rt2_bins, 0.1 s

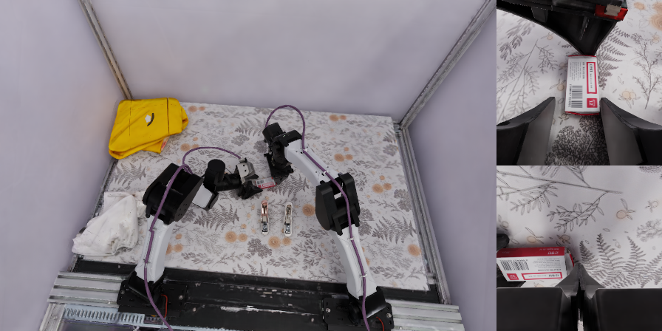R 424 -59 20, 16 5 -99, 31 -95 0, 0. L 407 14 18, 34 -92 -21, -94 -34 -2, 52. Camera -106 25 987, 52 3 -86, 8 -100 2

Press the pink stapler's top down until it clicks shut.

0 129 127 130 128 128 128 255 125 134 132 128 128 130 108
